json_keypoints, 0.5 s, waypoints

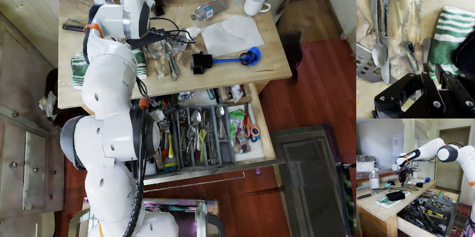R 725 37 82, 5 3 -100, -37 93 1, 19. Camera 123 -124 933, 31 0 -95, 2 -100 0
{"arm": {"points": [718.1, 33.1, 201.9, 731.9, 18.6, 82.0, 717.3, 55.0, 82.3]}}

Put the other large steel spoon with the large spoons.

{"arm": {"points": [765.6, 52.9, 187.9, 777.6, 34.6, 68.2, 763.8, 71.5, 67.7]}}
